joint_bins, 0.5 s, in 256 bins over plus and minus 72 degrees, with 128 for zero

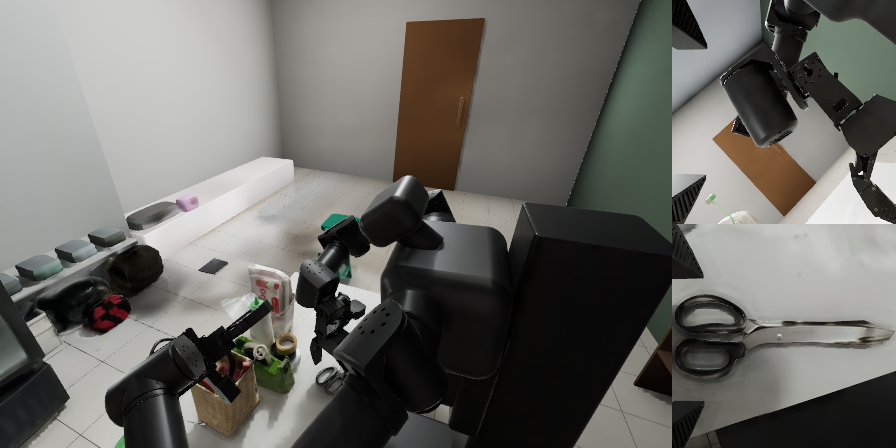R joints -63 -23 90 -109 44 -70 79, 217 -7 18, 5 8 -100, -93 36 -2, 106. L joints -57 61 -55 -101 -87 -45 61, 360 66 307, -26 -96 6, 68 -23 -70, 108. Camera -25 560 836, 33 -83 -45, -93 -37 0

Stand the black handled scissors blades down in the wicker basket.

155 68 89 73 169 141 89 250 154 152 128 92 195 156 58 255
